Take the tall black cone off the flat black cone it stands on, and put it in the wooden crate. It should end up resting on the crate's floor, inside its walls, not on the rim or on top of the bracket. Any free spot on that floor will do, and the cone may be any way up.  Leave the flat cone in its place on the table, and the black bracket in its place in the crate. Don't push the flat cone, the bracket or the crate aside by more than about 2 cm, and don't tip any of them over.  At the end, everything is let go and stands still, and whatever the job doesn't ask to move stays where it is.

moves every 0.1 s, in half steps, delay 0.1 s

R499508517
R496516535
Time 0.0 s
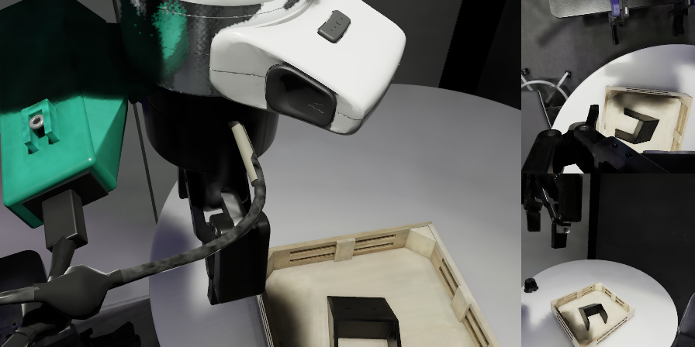C545 R492582317491599505469493595084e379515302

R494534574
R490548607501504497500
R488564637500506496500
R486572649500508496500
R484578653500508496500
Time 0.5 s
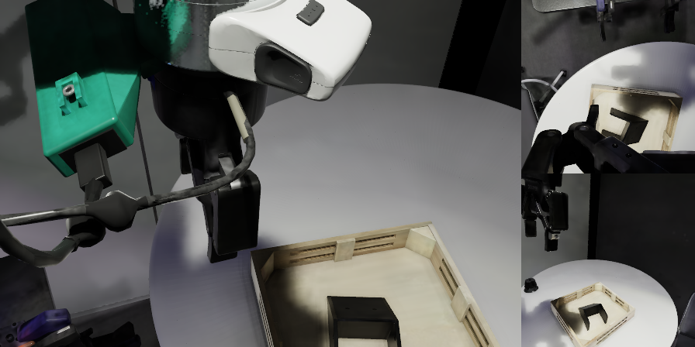C545 R490591335492600503468494595084e380515304

R484578653500508496500
R485580652500508496500
R487580651500510496500
R487582651500510496500
R489584650500510496500
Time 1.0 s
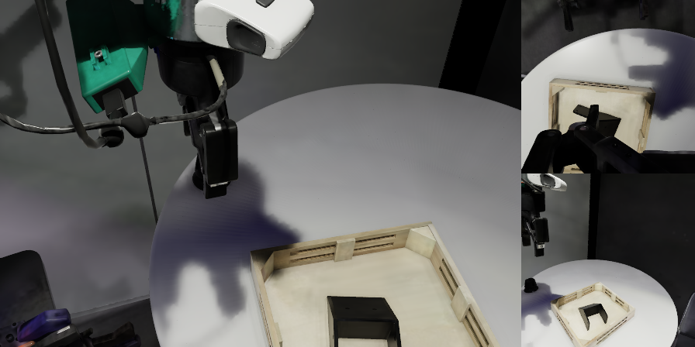C545 R486605363495600502470497595084e385514309

R489588650501510497500
R489590650501510497500
R489592650501508497500
R492592651499508498500
R495592653500508500500
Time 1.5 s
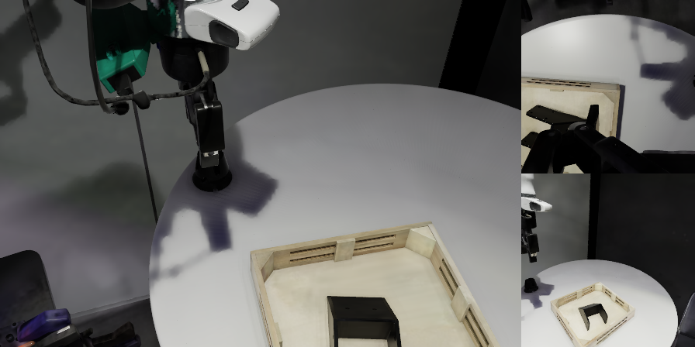C545 R482622390499600501473499596084e397513318

R500594653499508498500
R505600650499508498500
R506606647496506498500
R506612644496506498500
R507616641
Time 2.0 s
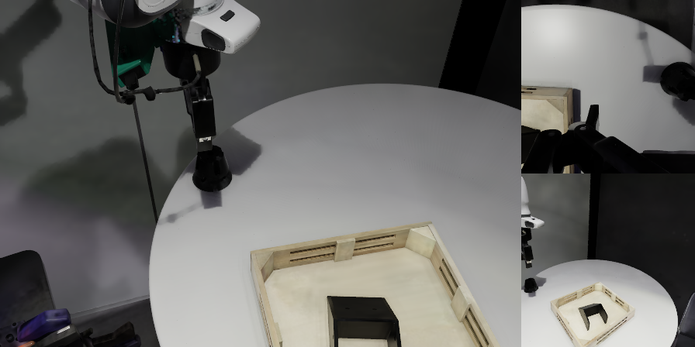C545 R478640415500600500476500597084e414518333

R508614629
R510610616
R514596595
R515582578
R517560558
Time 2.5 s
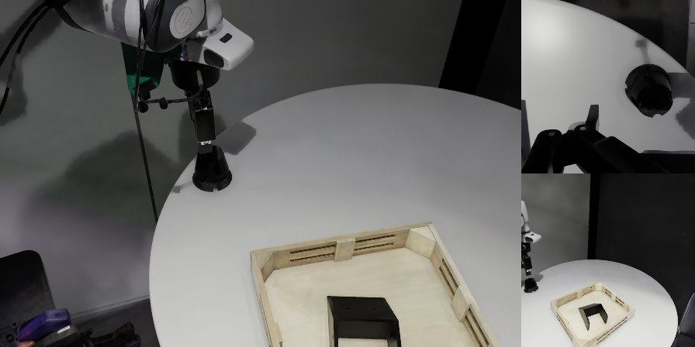C545 R476658432499600500476500597084e427527347

R519542542
R519522528
R519508519
R517500513
R515498509
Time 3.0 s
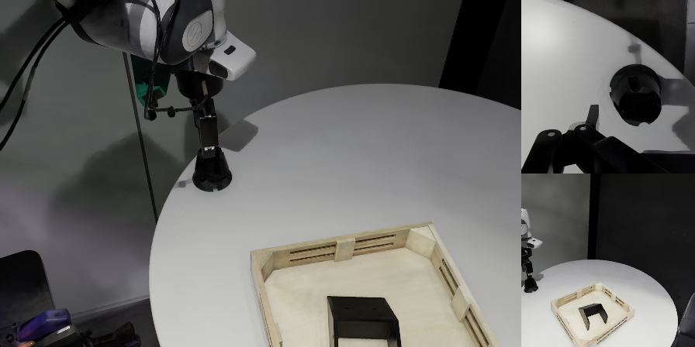C545 R477666438498600500477500597084e432533352

R510500508
R505502504
hold
hold
hold
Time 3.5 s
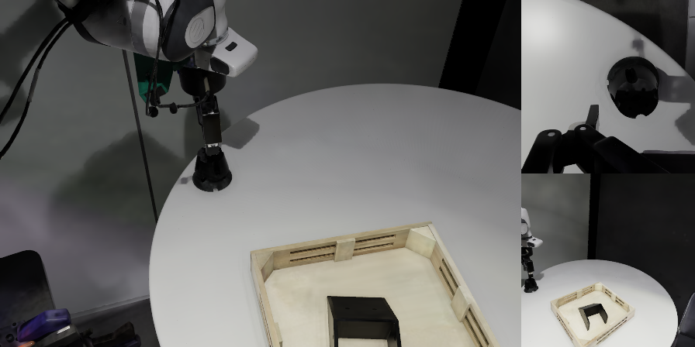C545 R479666439500600500478500597084e432533353

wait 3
R500516496
R499532491
R499550491
R499562494
R498560497
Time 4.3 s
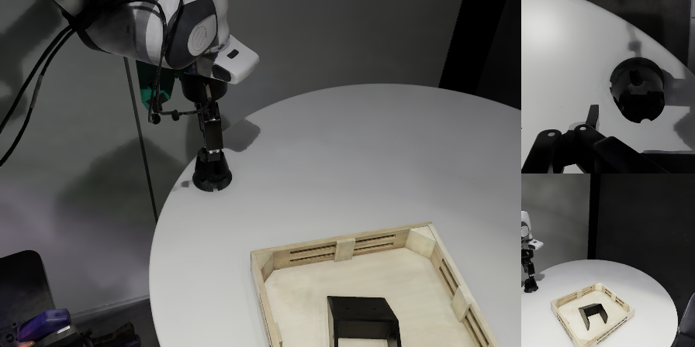C545 R479671438500600499478501597084e434535355

R497552499
R498536501
R499522503
R499510503
R500502504
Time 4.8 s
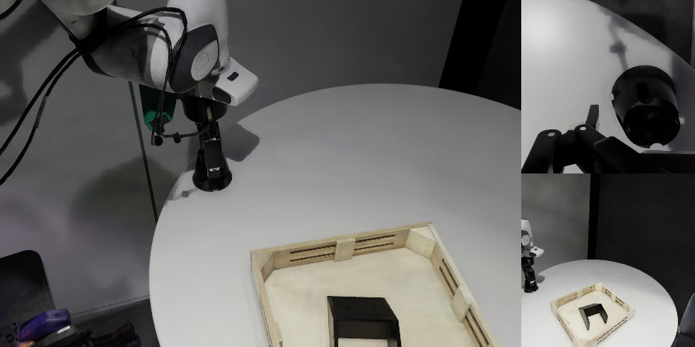C545 R478678437500600499477501597084e436538357

hold
hold
R501500502502500499460
R501500502502500499460
R500500500502500499460
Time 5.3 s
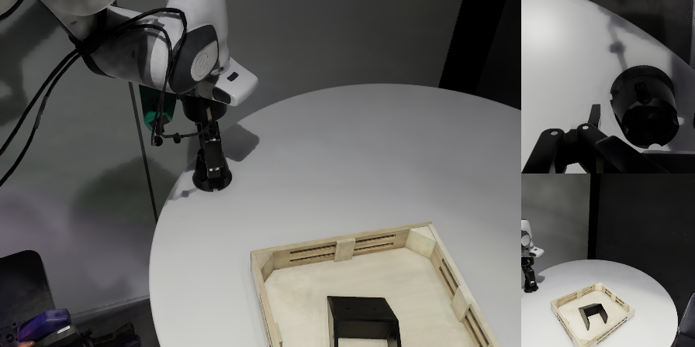C545 R478678438500600499477501597077e436539357

R500500500502500499460
R499502498500500500460
R498502497500500500460
R498502497500500500460
R498502497500500500460
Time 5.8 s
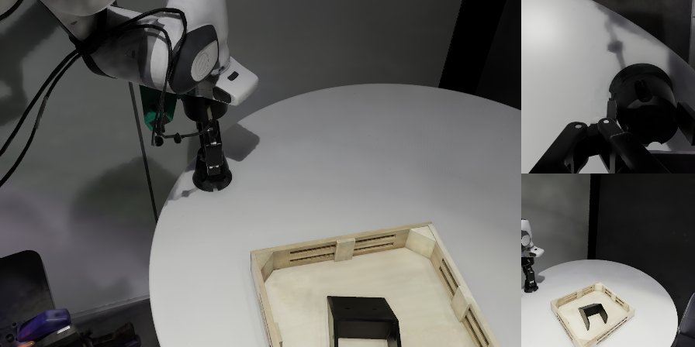C545 R479678438500600500477500597055e436538357

R498502497
R498502497
R498502497
R498502497
R498502497
R498502497
R498502497
R498502497
R498502497
R498502497
R498502497
R498502497
R498502497
R498502497
R498502497
R498502497
R498502497
R500484496
R500468496
R515446479
R531424462
R561414432
R581412406
R593424387499498506490
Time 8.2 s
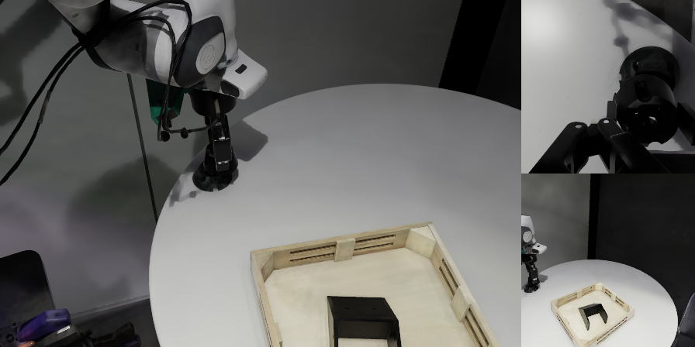C545 R487670433503600500479501598055e436535353

R596436380500496507490
R593450380500496507490
R590458384500496507490
R589464389501496509490
R588468392502496508490
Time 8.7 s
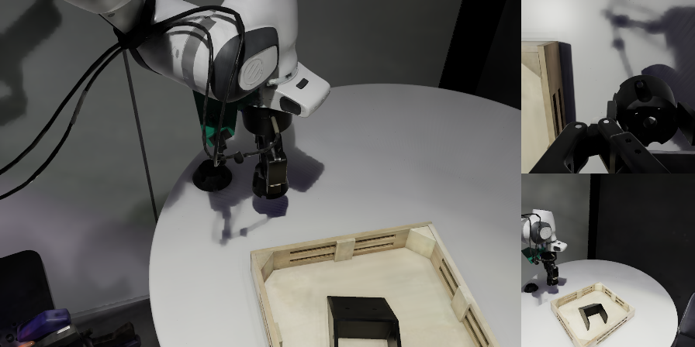C545 R507664413503600499480502598055e438531344

R591470395502494508490
R596472397502494508490
R599474402502494508490
R604476406502496508490
R609484410505496509490
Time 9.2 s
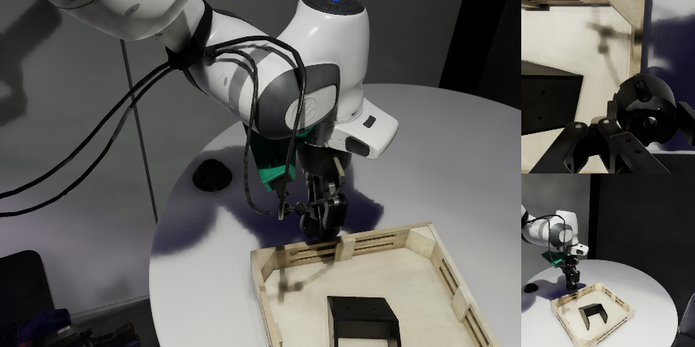C545 R526662390503600498479503598055e442531337

R610492411505496509490
R613500412505494509490
R615502413505494509490
R611504420507494507490
R606506428507496507490
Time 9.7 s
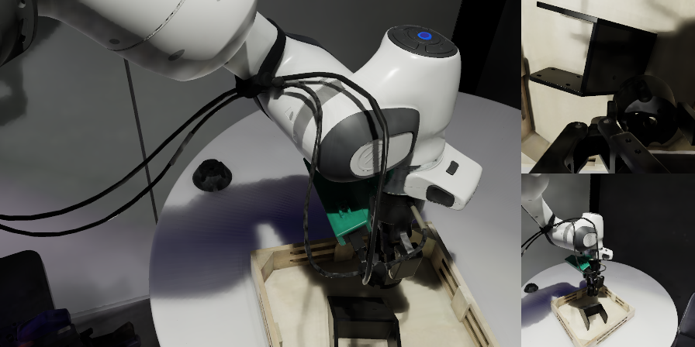C545 R548662367503600497479504598055e450536331

R590506445507496507490
R578506459507496507490
R559502478507494507490
R545500489507494507490
R529496501509494506490
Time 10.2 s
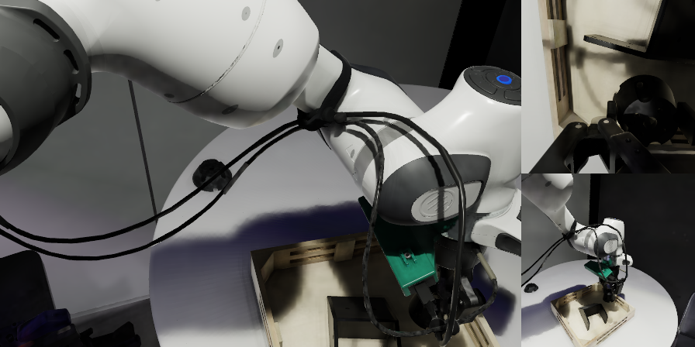C545 R561664355503600496479504598055e457542328

R520492509509496506490
R512490512509496506490
R507488512509496506490
R506486513509496506490
R505488511509496506490
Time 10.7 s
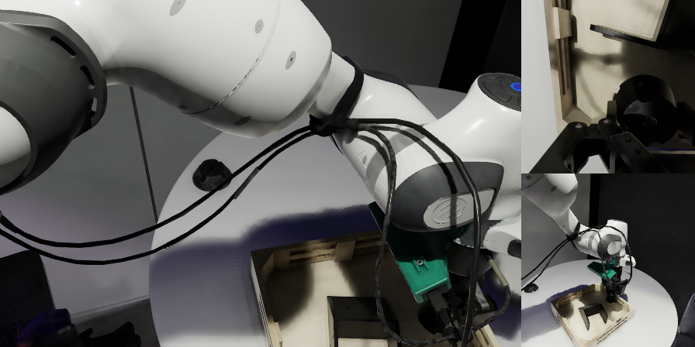C545 R562665355502600497479503598055e459544328

R506488510506496506490
R504494507505496504490
R503498505
R500502504
hold
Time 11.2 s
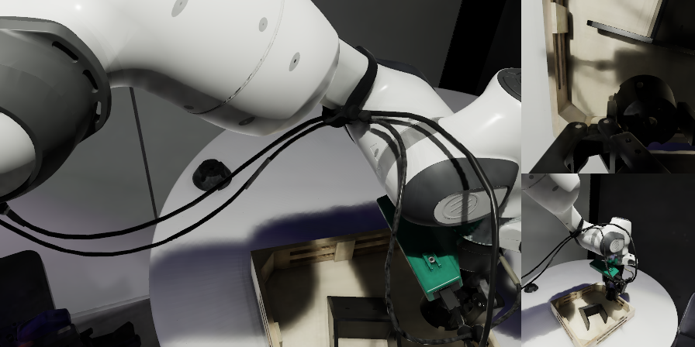C545 R563663356500600500477500597055e460545327

hold
hold
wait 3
R499518498
R499540498
R499564498
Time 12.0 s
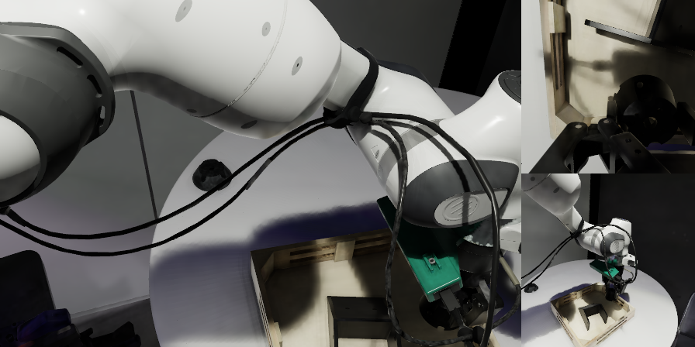C545 R563665356499600500477500597055e461546327

R502584499
R506586499
R507580500
R511564498
R513550499
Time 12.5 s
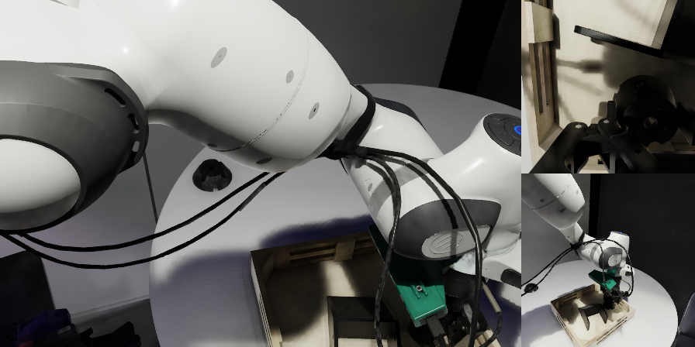C545 R561679356497600501477499597055e464551328

R513534499
R513524499
R512514497
R512508497
R512506497
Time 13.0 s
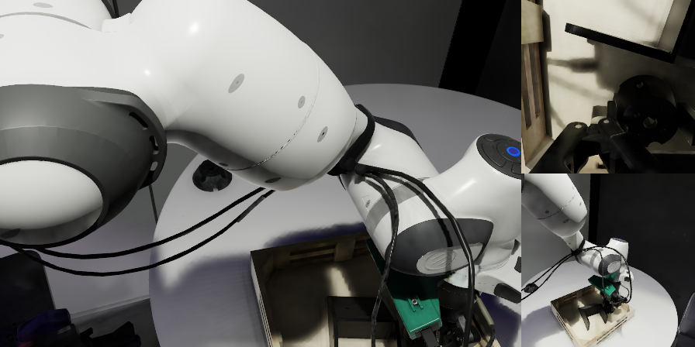C545 R562683356497600501477498597055e466554328

R511506498
R510506496
R510506496
R508506498
R505506497
R502504499
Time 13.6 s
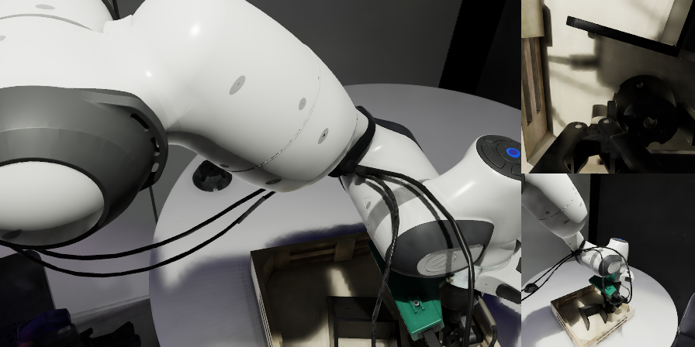C545 R563683356499600501477499597055e466555328

R500504500
R499504498
R499504498
R499504498
R499504498
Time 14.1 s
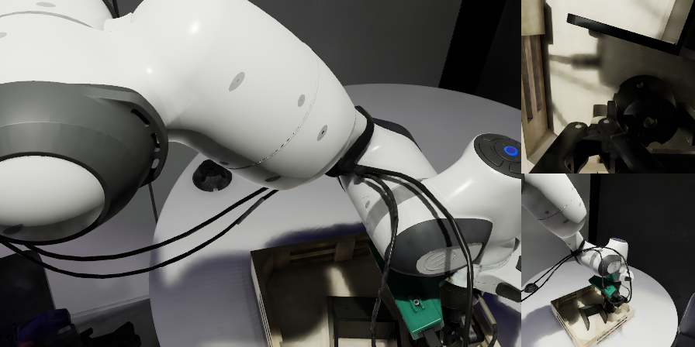C545 R563683356500600500477500597055e466555329

R499504498
R499504498
R499504498
R499504498
R499504498500502500515
R499504498500502500515
R499504498500502500515
R499500498500502500509
R500490500
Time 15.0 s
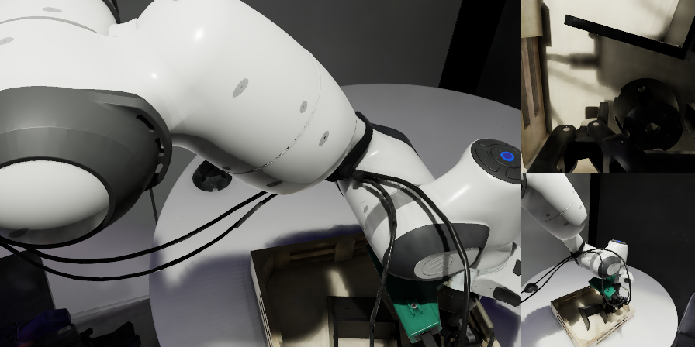C545 R563686356500600500477500597070e466556329

R503482501
R503480501
R500482500
R496486500
R493490500
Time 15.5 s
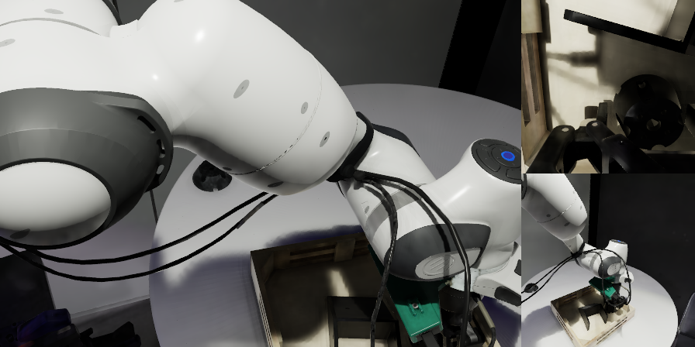C545 R564684356501600500478500597070e466556329

R492496498
R490498499
R490480499
R493460500
R493422500
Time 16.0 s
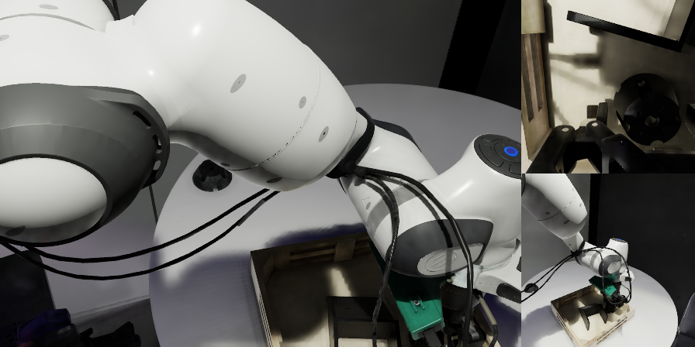C545 R564682356500600500478500597070e465553329

R493390500
R491378501501500502514
R488378500501500502514
R487406501501500502512
R488436503
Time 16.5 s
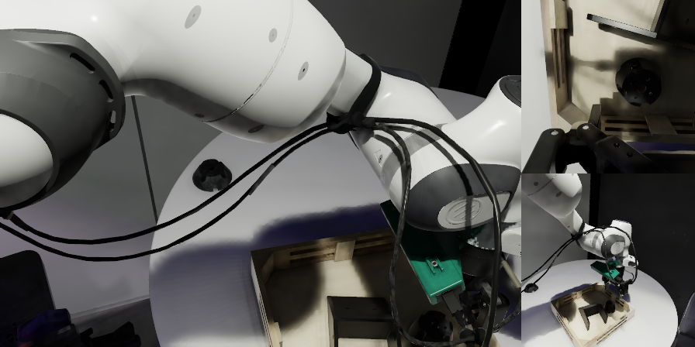C545 R565661355500600499478501597084e460546328

R488472503
R489496505
R491506505
R494508506
R497506507
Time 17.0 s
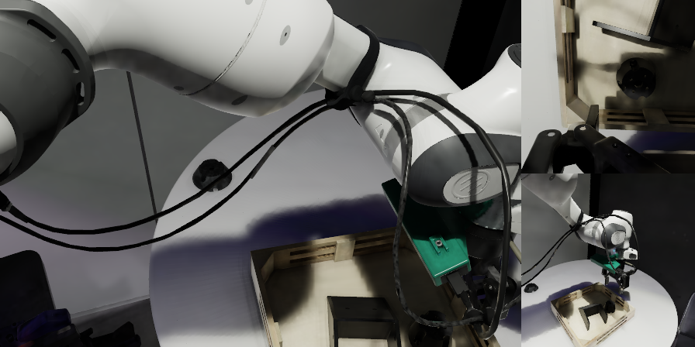C545 R563657355500600498478502597084e458542327

R497504507
R497504507
R500504507
R500502507
R501500506
R503500505
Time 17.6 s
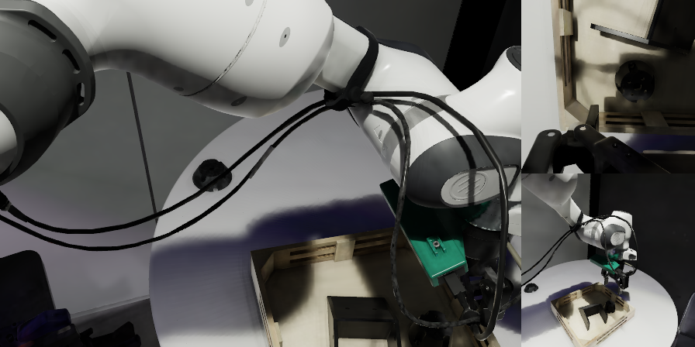C545 R563657356499600499478501598084e458542328

hold
hold
hold
hold
hold
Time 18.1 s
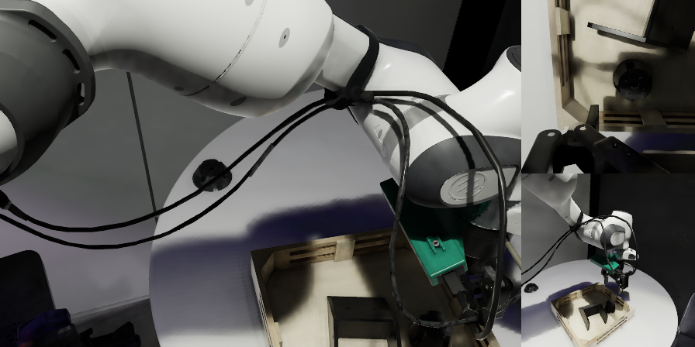C545 R563657356499600500478500598084e458542328

hold
hold
hold
hold
hold
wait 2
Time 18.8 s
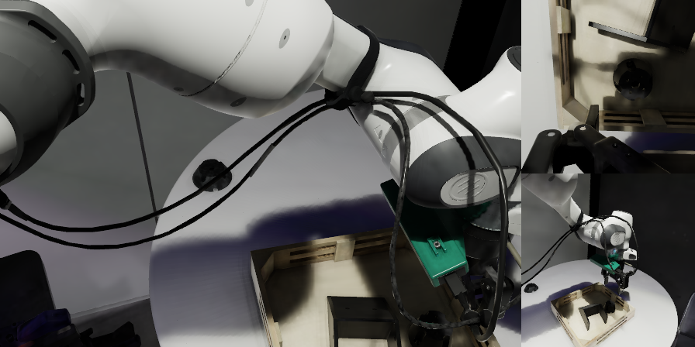C545 R563657356499600500478500597084e458542327

hold
hold
hold
hold
hold
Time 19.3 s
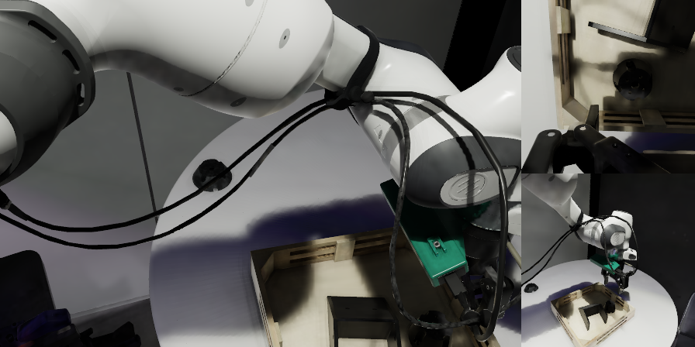C545 R563657356499600500478500597084e458542327

done
